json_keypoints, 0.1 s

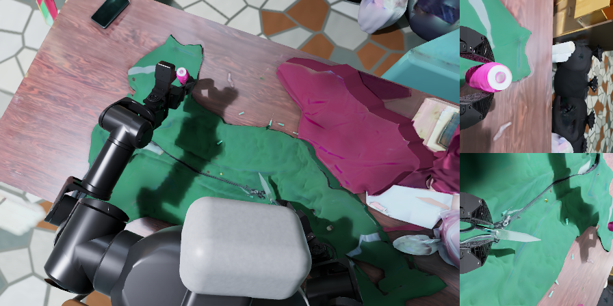R 222 -96 88, 42 56 -71, 80 -60 -1, 21. L 512 337 114, 77 3 -64, 2 -100 -1, 40. Camera 137 23 1185, 17 7 -98, 37 -93 0
{"right": {"points": [172.2, -163.9, 173.5, 205.8, -84.1, 87.8, 238.5, -108.6, 87.6]}, "left": {"points": [419.5, 333.5, 190.1, 512.5, 306.4, 113.2, 511.2, 366.7, 114.0]}}

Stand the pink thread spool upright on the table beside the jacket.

{"right": {"points": [172.2, -163.8, 173.6, 214.2, -90.3, 87.9, 230.2, -102.3, 87.8]}, "left": {"points": [430.0, 349.5, 213.8, 517.8, 342.1, 131.7, 517.2, 362.1, 131.7]}}
